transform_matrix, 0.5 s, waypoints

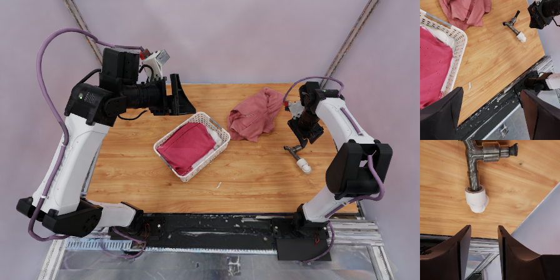R 299 -349 143, 10 -15 -98, 41 -89 18, 33. L 265 103 391, 51 -67 -54, -40 -74 54, 70. Camera -115 12 855, 51 2 -86, 2 -100 -2
right matrix: 0.905 0.414 0.100 0.299 0.425 -0.893 -0.147 -0.349 0.028 0.176 -0.984 0.143; gripper: 0.033
left matrix: 0.759 -0.404 0.510 0.265 0.057 -0.739 -0.671 0.103 0.648 0.539 -0.538 0.391; gripper: 0.070

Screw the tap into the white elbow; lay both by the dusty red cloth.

right matrix: 0.907 0.418 0.057 0.285 0.422 -0.891 -0.167 -0.350 -0.019 0.176 -0.984 0.153; gripper: 0.034
left matrix: 0.760 -0.403 0.510 0.265 0.059 -0.739 -0.671 0.102 0.648 0.540 -0.538 0.392
